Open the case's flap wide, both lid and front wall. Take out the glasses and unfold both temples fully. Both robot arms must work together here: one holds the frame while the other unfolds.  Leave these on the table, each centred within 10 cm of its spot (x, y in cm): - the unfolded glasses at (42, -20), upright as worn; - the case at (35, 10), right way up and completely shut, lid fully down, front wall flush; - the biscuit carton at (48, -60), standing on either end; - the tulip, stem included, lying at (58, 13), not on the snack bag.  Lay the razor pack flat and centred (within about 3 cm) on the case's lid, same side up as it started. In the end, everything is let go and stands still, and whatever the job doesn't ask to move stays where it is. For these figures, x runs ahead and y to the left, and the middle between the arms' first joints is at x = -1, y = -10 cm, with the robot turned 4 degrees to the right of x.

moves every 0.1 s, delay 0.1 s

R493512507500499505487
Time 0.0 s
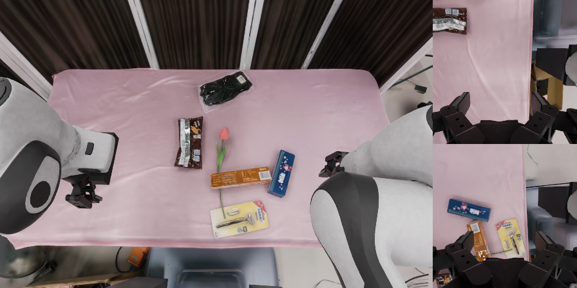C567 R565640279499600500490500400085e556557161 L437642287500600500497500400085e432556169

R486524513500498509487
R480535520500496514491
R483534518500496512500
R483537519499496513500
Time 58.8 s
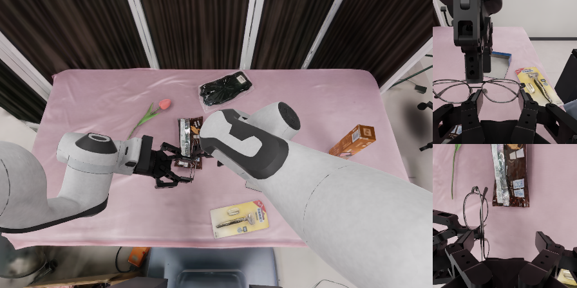C567 R495681314446584500584554497085e550554226 L484679306589546497497499400050e426555235

R501500500500500500474
R501500499500500500478
R503502498500500500488 L501498499
R505503497 L502498499
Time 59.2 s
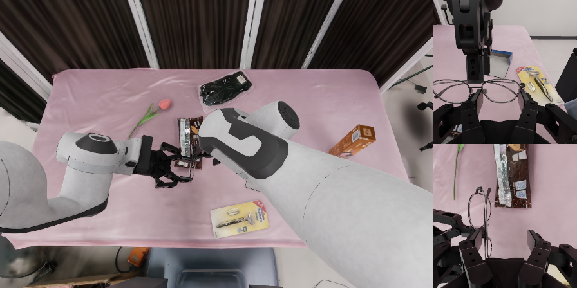C567 R494680314446584501584554497059e550554226 L484679306588547497497499400050e425555235

R504502498 L501498499
R502501499 L501498499
hold
hold
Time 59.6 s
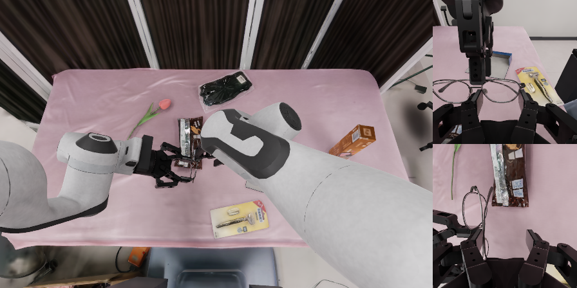C567 R495681314446584500584554496060e551554226 L484679306589546497497499400050e426555235

hold
hold
hold
R504503499
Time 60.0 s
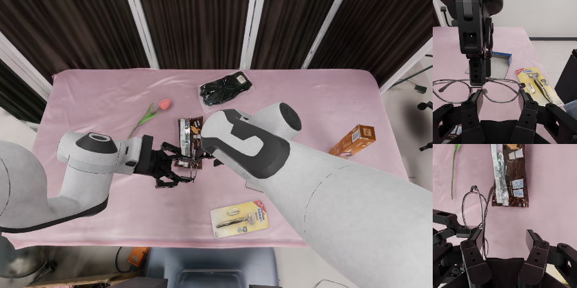C567 R495681314446584500584554497060e551554226 L484679306589546497497499400050e426555235

R509507499
R521509498
R532509499
R541507500
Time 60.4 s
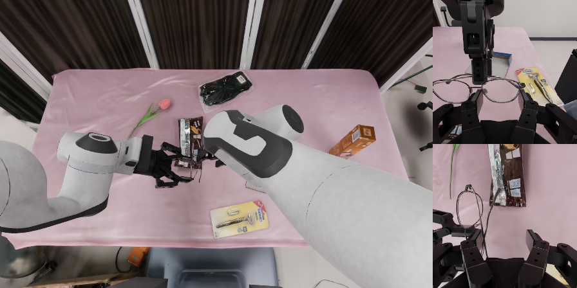C567 R499683314446584501584554497060e552554226 L484679306589546497497499400050e426555235

R545505501
R538502510
R529499519
R517498531498497501500
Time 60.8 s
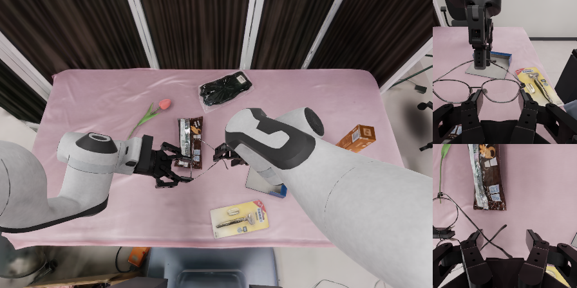C567 R512684316447585504584553496060e554555228 L484679306589546497497499400050e426555235

R507499542497497501500
R501501540497497501500
R499503533496498501500
R499504524495499501500
